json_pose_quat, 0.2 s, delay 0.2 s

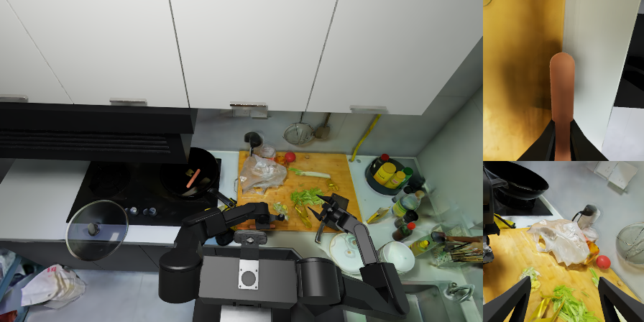R 397 -295 241, 67 69 -26, 73 -55 40, 63. L 357 -77 36, -2 -7 -100, -100 -8 2, 12. Camera -183 26 1368, 57 1 -82, 4 -100 2
{"right": {"position": [0.397, -0.295, 0.241], "rotation": [0.114, -0.649, -0.458, -0.596], "gripper": 0.063}, "left": {"position": [0.357, -0.077, 0.036], "rotation": [0.031, 0.735, -0.677, 0.019], "gripper": 0.012}}

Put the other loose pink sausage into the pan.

{"right": {"position": [0.398, -0.295, 0.241], "gripper": 0.064}, "left": {"position": [0.415, -0.043, 0.128], "rotation": [0.119, 0.744, -0.636, 0.170], "gripper": 0.008}}
